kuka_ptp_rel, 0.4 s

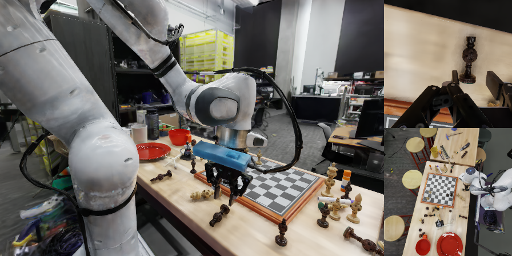R joints -11 -30 -9 -168 -4 134 -28, 280 -95 66, -8 4 -100, -21 98 6, 41. Camera -97 -389 391, 64 73 -24, 75 -66 0

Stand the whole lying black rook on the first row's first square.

PTP_REL {A1 0.40, A2 1.05, A3 2.65, A4 1.41, A5 -0.12, A6 -3.06, A7 3.85}
GRIP(40.8)
